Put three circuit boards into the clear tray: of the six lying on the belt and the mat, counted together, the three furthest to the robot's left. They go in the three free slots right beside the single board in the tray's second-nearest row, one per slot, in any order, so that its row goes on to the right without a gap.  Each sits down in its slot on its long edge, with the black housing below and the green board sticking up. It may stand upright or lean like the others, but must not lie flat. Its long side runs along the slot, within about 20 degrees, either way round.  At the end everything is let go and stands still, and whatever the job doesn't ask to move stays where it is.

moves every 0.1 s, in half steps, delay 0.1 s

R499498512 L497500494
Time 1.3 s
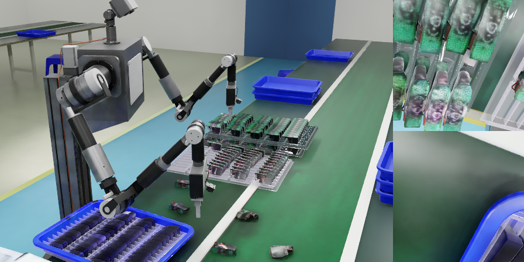C520 R504699592503600501489502401082e440686588 L545682798500600502490502401082e488673809

R498496520 L499496488500504498500
R495492547500504500500 L493494475500508498500
R494490571500508500500 L488494463502510498500
R494488593498508500495 L483494452500512498500
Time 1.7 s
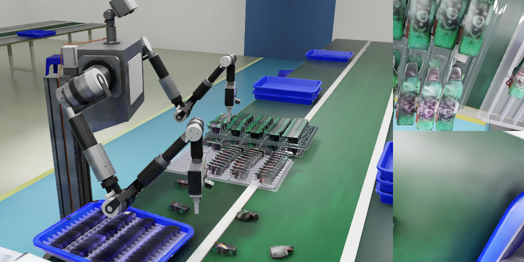C520 R503698598502600502488502401082e440687591 L544682796500600501488501401082e488674808

R491490606498506502495 L480494446500512500500
R492492610500506500500 L480496444500512500500
R490492610500508500500 L478498444500514498500
R490496610500508502495 L478500444500514498494
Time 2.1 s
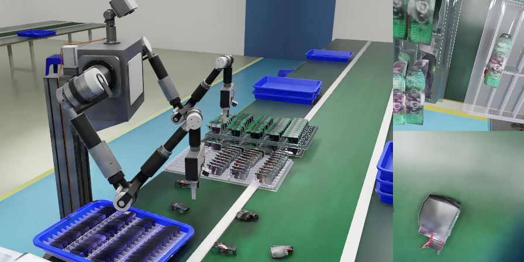C520 R501696622502600501481501402078e442687608 L538681783499600501478501402082e487675801

R490498610500506502495 L478500444500514498494
R490500612500506500500e499494566 L478502444500514498500
R490504612500506500500e497492563 L478504444500514500500
R489506608498506502495 L478506444498514500500
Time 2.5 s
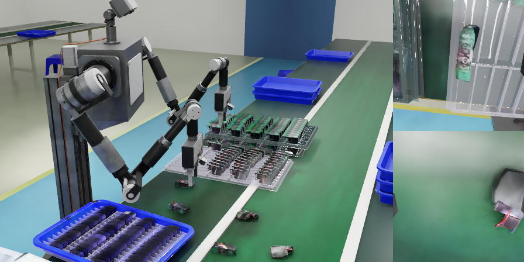C520 R498696646501600502476502403073e442687624 L533682772499600500469500405077e484677795

R489508608498508502500 L480506442498512498500
R489508602500506500500 L480506448500512498494
R488510594500506500500e496490541 L481508452500512498494
R492510575e506490521 L486506461500510498500
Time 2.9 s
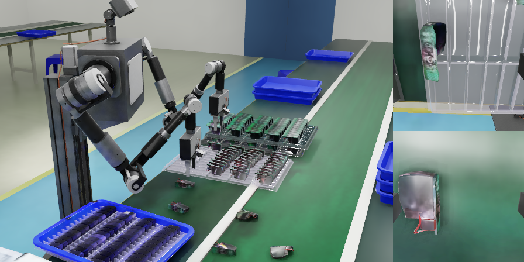C520 R496698669500600501470501404069e439684638 L528684761499600500461499408073e482678789

R498508555498502500500 L491506469500508498500e503500506
R500506534 L496504480e508498515
R498504520498502500500 L499500490
R501502506e517500486 L501498494
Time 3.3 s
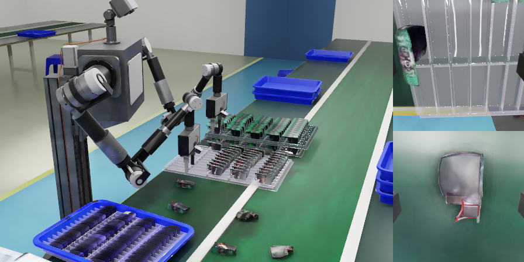C520 R494699680500600501469501405069e439683642 L525685755499600499457499410073e481678789

Re518500482
R505502491
R504502496
R504502496
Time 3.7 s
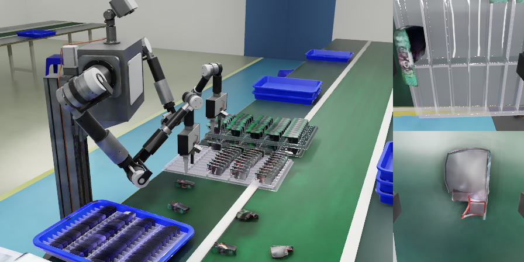C520 R494699681500600501469501405069e441683641 L525685755499600500457499410073e481678789

R504500496
hold
hold
hold
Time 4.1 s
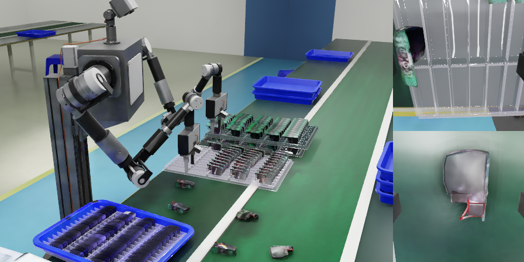C520 R494699681500600501469501405069e441683641 L525685755499600500457499410073e481678789

hold
R500508498500502500495
R500516496500502502495
R501530492
R501542490500502500500e496514462
R499550492e495516456
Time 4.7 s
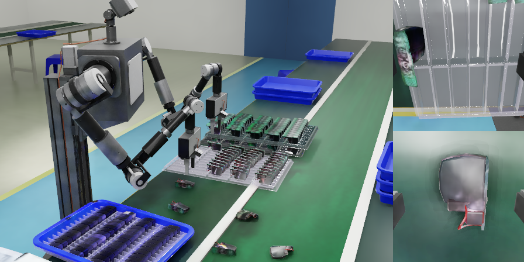C520 R495704680500600501467501406065e439684639 L525685755499600500457499410073e481678789

R501552490498502500500
R499544494
R498540498
R498532498
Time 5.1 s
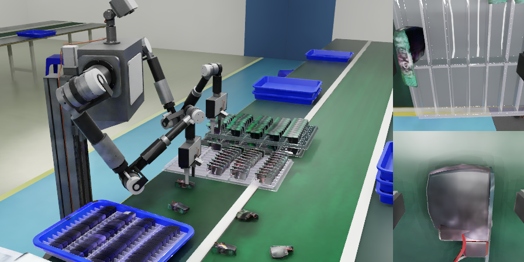C520 R495713679500600501466501406065e437687633 L525685755499600499457499410073e481678789

R498524498e503506475
R500516500e509504475
R502510496
R500504500
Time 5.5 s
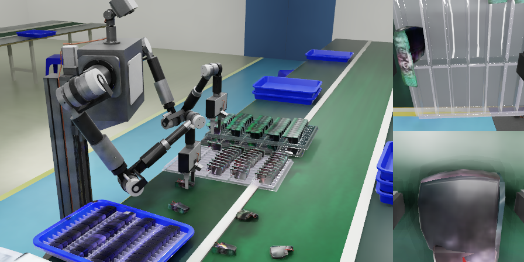C520 R495718679499600501466500406064e437688630 L525685755499600499457499410073e481678789

hold
hold
hold
R500500500500500500469
R500500500500500500469
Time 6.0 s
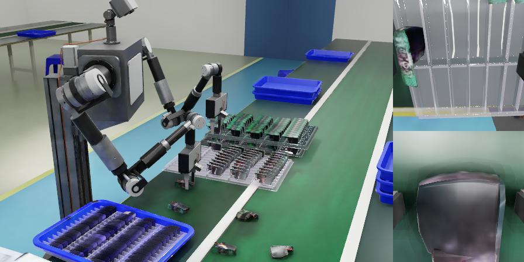C520 R495718679500600501466500406055e437688629 L525685755499600499457499410073e481678789

R500500500500500500488
R500500500500500500489
R500500500500500500489
R500488500 L499498494498508500500
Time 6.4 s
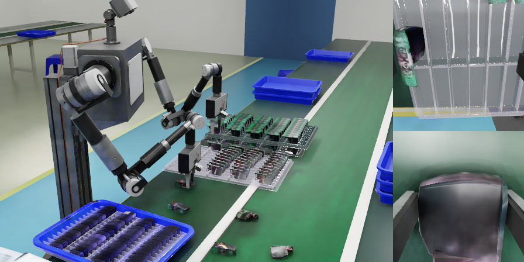C520 R495718679500600501466500406046e437688629 L525685755499600499457499410073e481678789

R500474500 L499498488496514500500
R506448497504484500490 L497494474494528499494
R508428495510466499490 L496490460490540499494
R515436492513448495490e554486458 L497486450486548498494e522488518
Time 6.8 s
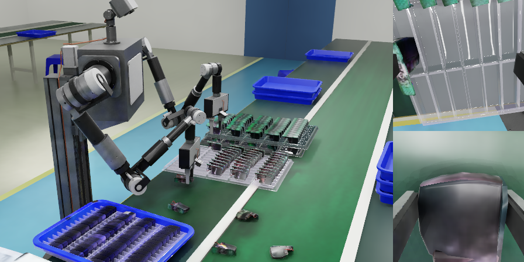C520 R494713678499600501471501404046e439687629 L525685752499600497446497416069e481678789

R519450488515432492490e552488442 L496486444483554494495e525486524
R520462484515428488490 L496486444485556492494
R519468486517430488490 L496488442485556492495
R518474484515430486490 L496488442485556490495
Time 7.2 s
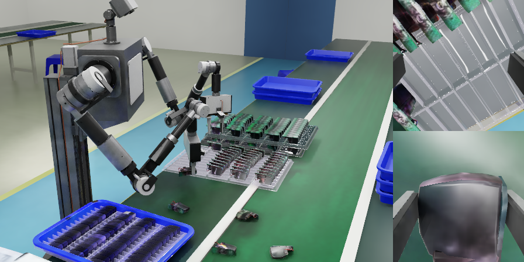C520 R498701677500599515526514404046e450684618 L524681738499599483414491449061e486675792

R520478484514430482490 L496488444485556488500
R518482484514430480490 L496488444486556485495
R518484484514432478490 L496488444486554483500
R518484484516432476490 L496490442484554484500
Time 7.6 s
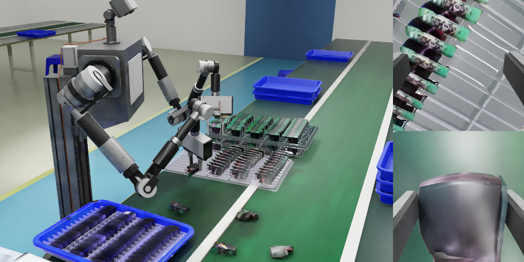C520 R501696675502596528573517434046e455682605 L523679725500596471400497491056e490673795

R516486484515432474490 L494490442484554482500
R516488484513434472490 L494490444486552479495
R516488484513434470490 L496492444486552477495
R516488484513436468490 L496492444485552475500
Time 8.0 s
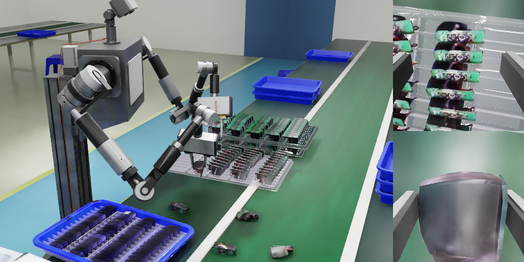C520 R504693673503592539597507476046e456680593 L522676714499592461404510526052e492671796

R516490484512438466490e491492451 L494494444485550475500
R516490484512438462490e487494453 L494494442485550473495
R516488484512440462490 L494494442485550471500
R516488484512440461490 L494494444485548471500
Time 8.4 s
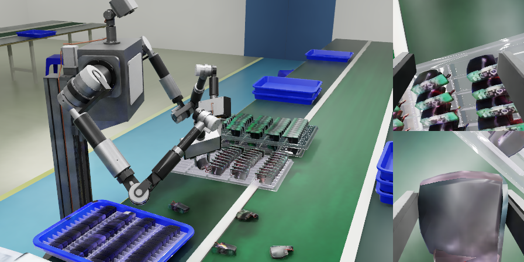C520 R508689671505585552592476530046e454678580 L521674699500586449429536561048e494669798

R517488486511440457490 L496494444485546469500
R514490484511444455490 L496496442484546467500
R514490484511444455490 L494496444486546465500
R514492484509450457490 L494496448486542467500
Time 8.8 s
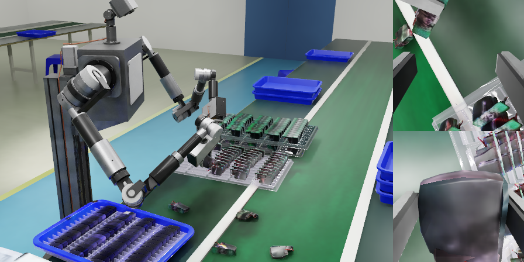C520 R511686669507578562562448559046e451676572 L520673688500580440461555574047e496668799

R515490486510456459490 L495498452487536469500e490510483
R511492491509464467490 L496500460489528475500e484514480
R509496493505474473490 L494498466492522481500
R505496493504482481490 L498498480495514487500
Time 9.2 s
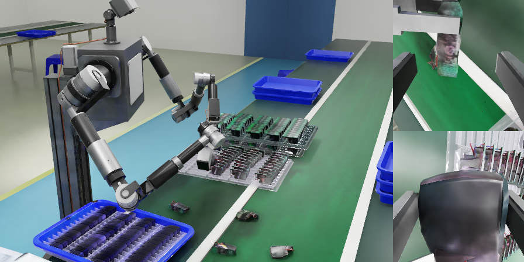C520 R514684666507571570517430569046e448675565 L519672677500573432499568573047e495669797

R502498496503490490490 L499500488497510492500
R502500498500496496490e497506506 L499502494e486510485
Le484512486
hold
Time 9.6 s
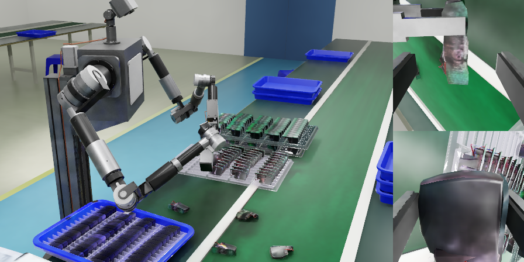C520 R514684665507570571508428569046e447675565 L519672675499572430508569572047e494669795

hold
hold
L502504496
L505508491
L510516481
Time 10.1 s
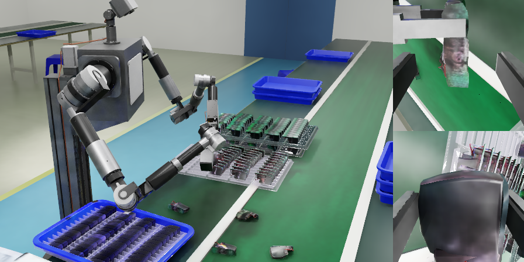C520 R514684665507569572508428569046e447675565 L519672674499572430507569572047e493670794

L515524472500498500500e483510474
L513528470e481514470
L507528469
L503524474
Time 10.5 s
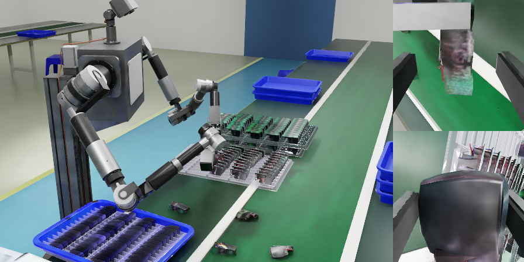C520 R514684665507569572508428569046e447675565 L522677668500572430507569572047e491671790

L502522478
L499516486
L499510492
L500504496500500500465
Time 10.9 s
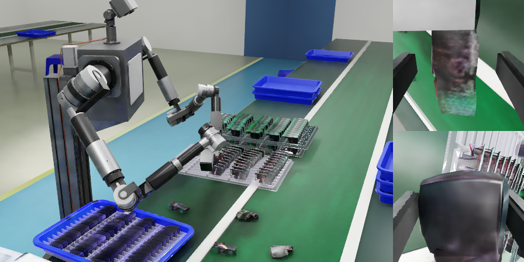C520 R514684665507569572508428569046e447675565 L522681665500572430506569572047e490672788

L500500500500500500465
L498500500500500500489
L500500500500500500490
L500502500500500500490
L500500500500500500490
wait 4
R500500500500500500525
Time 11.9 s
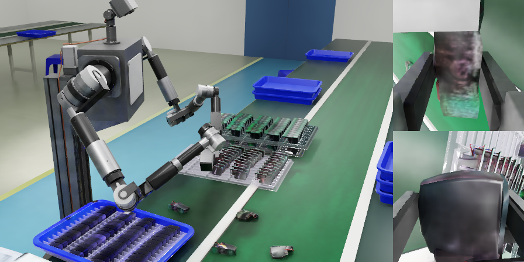C520 R514684665507570572508428569046e447675565 L522682664500572430506570571023e490672787

R500500500500500500525
R500500500500500500508
hold
hold
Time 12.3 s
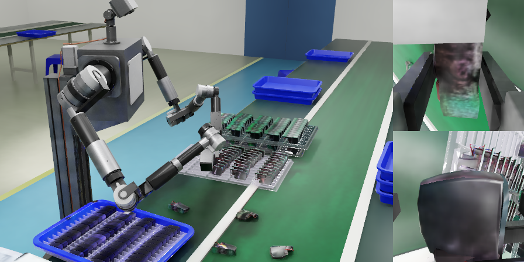C520 R514684665507570572508428569070e447675565 L522682664500572430507570571023e490672787

hold
R499488488
R497476476
R502458443496502502500 L499498512
R505446417490506505500 L499494524
R537492410471518513500 L500490556503490508490
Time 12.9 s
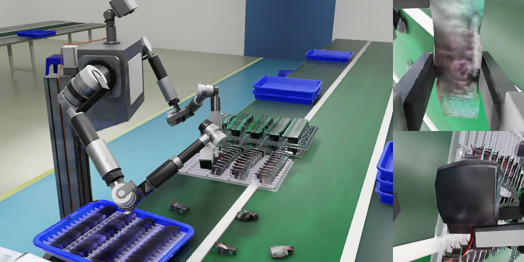C520 R514678657506571570510430571070e449672562 L522681665500572430507570571023e490672788

R563544411452526523500 L501488582506482515490
R569560416446530524500 L501498588512466533490
R572560422446534522500 L501506588517450546490
R567556428450532517500e565472541 L501506584517446546490
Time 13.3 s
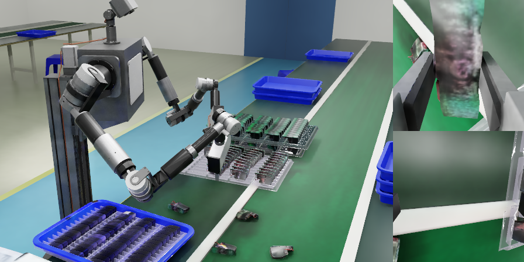C520 R526687637504591540535461585070e462662560 L522680683500577436479563575023e488674795

R560550437453530513500e555482548 L501506582517444544490
R547542453463524508500 L499508583519442542490
R538532462470518505500 L501508580521440542490
R523522473480514504500 L501508580520440540490
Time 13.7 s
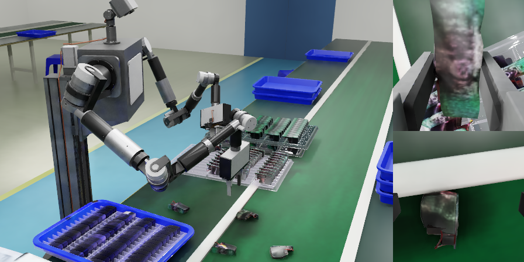C520 R538697624501600508555492583070e472658568 L522682701497585448430536562023e484677795

R515512486488508501500e507510527 L501506580518438536490
R507506493e499516524 L501508580520436534490
R500502504 L499508581522436532490e494504503
L499508581521436528490e495504507
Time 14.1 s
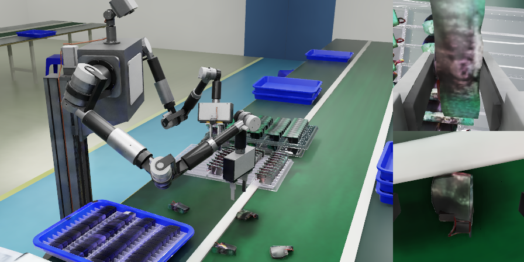C520 R540700621500600500559500580070e475658572 L522684719495592460403505524023e481679793

L501508582521434526490
Re494514515 L501508580521432526490
Re494516517 L499508581523432524490
R498502504 L499508581522432520490
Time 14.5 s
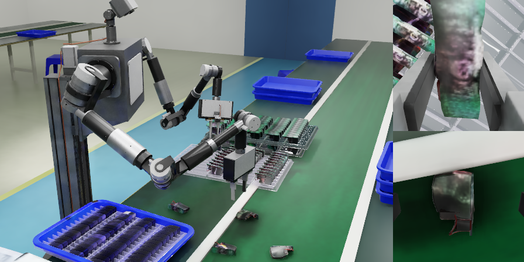C520 R540700621500600500559500580070e474659573 L522686737493596474405485472023e479680792

L499508581522432518490e494504505
L499510581524432516490e497504512
L501510584525430511490
Re494514517 L502530572521440508490
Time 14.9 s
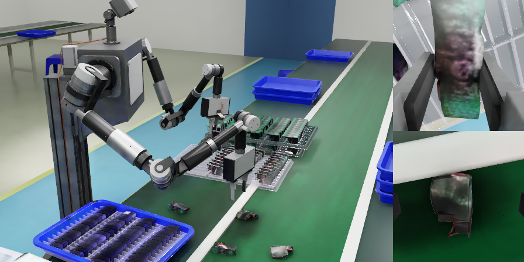C520 R540700622500600500559500580070e474660574 L521688755491599487435484425023e477681792

Re494516519 L500554560519450506490
L498562536511472505490
L497562512502494502490
L499544506
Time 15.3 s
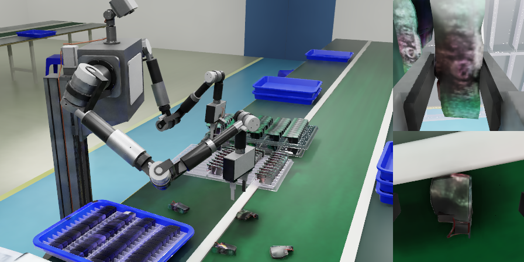C520 R540700622500600500559500580070e474661576 L522697765490599495460491409023e472684795

L498528504
L498512502
Re495508511 L498504502
Re497508510
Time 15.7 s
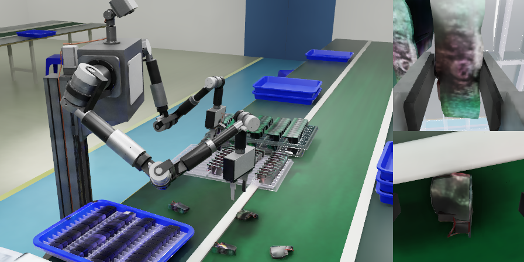C520 R540700622500600500559500580070e473662576 L522704765489599495461491409023e468686798

hold
hold
hold
L500506502
L500512504
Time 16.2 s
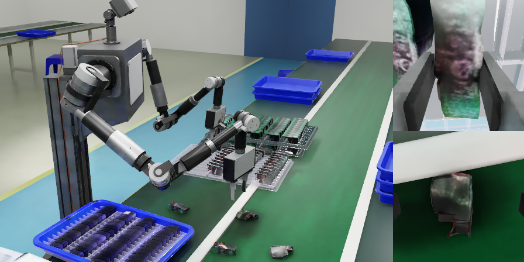C520 R540700622500600500559500580070e473662577 L521704766489599495460491409023e468686798

L498514504498500502490
L498514502
L500516502494500505490
L500516502490500505490
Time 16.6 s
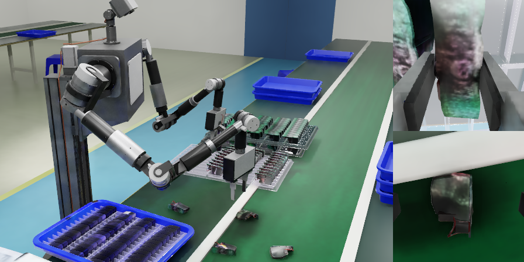C520 R540700622500600500560500580070e473662578 L521706766489599494460490409023e467687799

L500514502488498505490
L500514500487500507490
L500514502490500505490
L500512502494498503490
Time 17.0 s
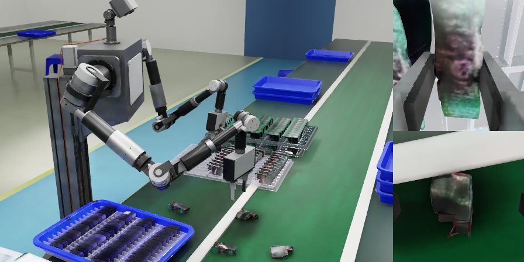C520 R540700622500600500559500580070e473662578 L522710766484598485461480410023e465687800

L498510500
L498506500
hold
hold
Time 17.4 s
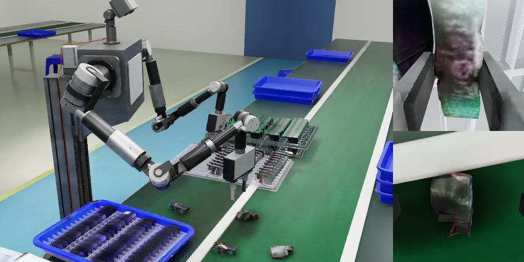C520 R540700622500600500559500580070e473662578 L521711766483597483462478410023e464688801

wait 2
L500502500
L500504500498502500490
L500504500
L502504500
L502504500
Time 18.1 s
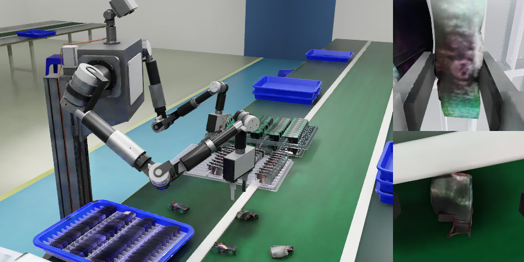C520 R540700622500600500559500580070e473662578 L521712766483597482461477411023e464688801

L500500500
hold
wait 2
R502506496500500500494 L500502500500500500514
R503514492500500500494 L500502500500500500508
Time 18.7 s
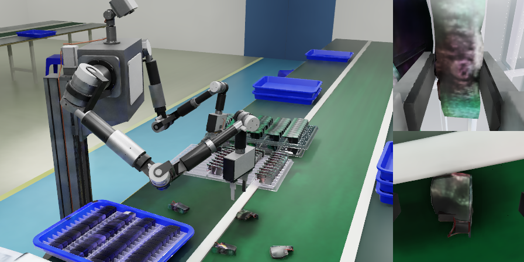C520 R540700622500600500559500580068e473663577 L521712766483597482461477411027e464688801

R508528483 L500494500
R512540479 L500488502
R510548479 L504470498
R508552481 L506456497
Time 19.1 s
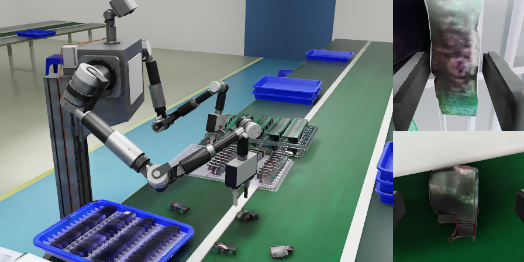C520 R543706619500600501559499581065e471664577 L521711766482597483461477411031e465687800

R503548490e485518510 L515448494
R500542496e485520514 L521444490
R498534500 L525448487
R498528500 L525454487
